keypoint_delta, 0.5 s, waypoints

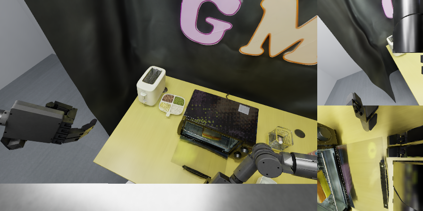R 306 799 116, 29 71 64, 92 -40 3, 49, tips -107 -44 148, -125 -94 147, -104 -114 146, -51 -80 41, -34 -101 42. L -401 486 319, -29 33 90, 96 4 29, 163, tips -105 6 160, -199 182 118, -177 207 118, -47 84 40, -29 104 40. Base. Camera 850, 0 81 59, 100 0 0

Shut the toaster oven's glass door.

R509498520506499500497502500t500500500i500500500m499499500r500500500l500500499 L500500500496499499504500502t500500500l500500499 B500500500
